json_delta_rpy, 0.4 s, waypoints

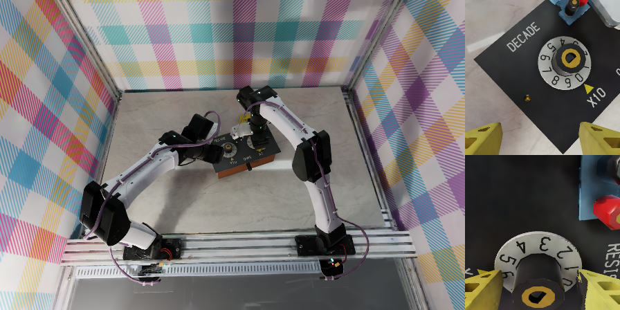R 384 -80 117, 3 -2 -100, 98 22 3, 56. L 303 92 169, 42 -29 -86, -42 -90 10, 55. Camera -162 21 959, 49 -1 -87, -2 -100 -1

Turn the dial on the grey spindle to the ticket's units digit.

{"right": {"position": {"x": 0.0, "y": 0.0, "z": 30.0}, "rotation": {"roll": 3.4, "pitch": -6.0, "yaw": -0.6}, "grip": 0.57}, "left": {"position": {"x": 3.9, "y": -6.1, "z": 2.0}, "rotation": {"roll": -0.3, "pitch": 2.2, "yaw": 2.5}, "grip": 0.56}}
